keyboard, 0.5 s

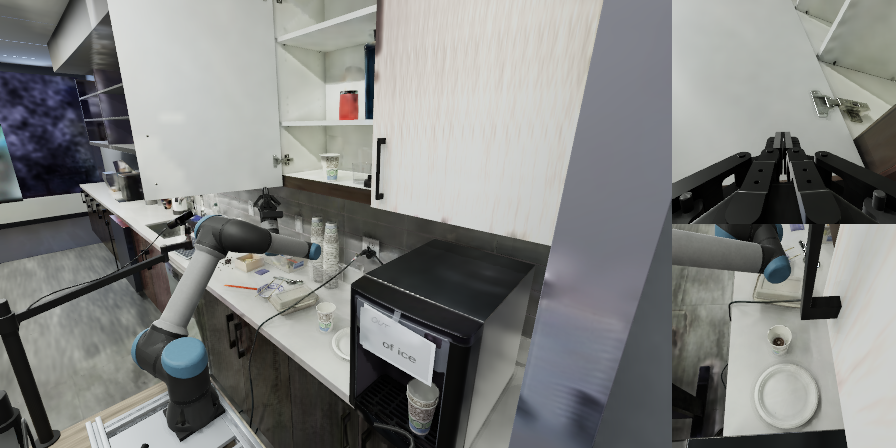R -326 285 1442, -18 -81 55, 90 9 43, 1. Camera 890, 0 29 96, 100 0 0

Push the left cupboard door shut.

> a138 f57 w8 i7 q19 l1 x1
